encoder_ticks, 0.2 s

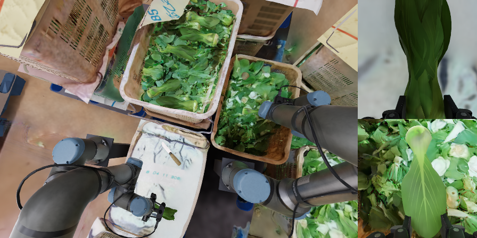R joints -103 -116 -135 -20 97 -95, 380 -573 577, 2 15 -99, 99 -14 0, 37. L joints -189 -127 -141 1 71 -3, -279 38 537, -35 -2 -94, -93 12 34, 50. Camera 102 -144 1543, 16 11 -98, 17 -98 -9
879,728,516,1815,3150,969,37,-101,604,445,2057,2857,2019,50

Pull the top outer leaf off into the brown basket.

879,730,518,1807,3149,966,76,-101,604,446,2056,2857,2021,70
